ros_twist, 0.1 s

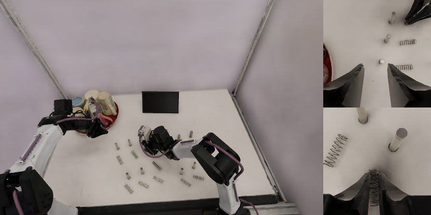R 348 39 22, 42 73 -54, 87 -50 0, 14. L 371 220 194, 39 -74 -55, -88 -48 2, 37. Camera -105 -46 859, 66 -1 -75, -5 -100 -3

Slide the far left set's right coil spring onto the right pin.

right_twist: {linear: {x: -0.001, y: -0.003, z: 0.070}, angular: {x: -0.03, y: 0.23, z: -0.15}}
right_gripper: {position: 0.000}
left_twist: {linear: {x: 0.000, y: 0.000, z: 0.000}, angular: {x: 0.00, y: 0.00, z: 0.00}}
left_gripper: {position: 0.037}
